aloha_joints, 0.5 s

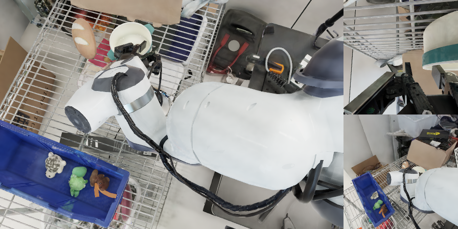R joints 44 71 -39 -82 -19 119 126, 649 -37 63, -4 -86 -51, 100 -5 0, 36. Camera 433 325 758, 11 -27 -96, -93 -38 0
[0.773, 1.243, -0.684, -1.440, -0.327, 2.068, 2.193, 0.40]

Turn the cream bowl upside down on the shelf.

[0.755, 1.289, -0.685, -1.375, -0.327, 2.032, 2.193, 0.00]
